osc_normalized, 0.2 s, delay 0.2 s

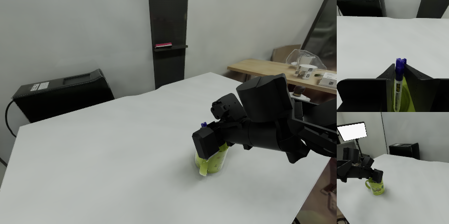R 482 123 112, 85 0 -53, 2 -100 2, 13. Camera 286 378 381, 69 -45 -56, -55 -83 -2

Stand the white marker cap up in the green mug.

[0.001, 0.000, -0.010, 0.000, 0.000, 0.000, 0.31]
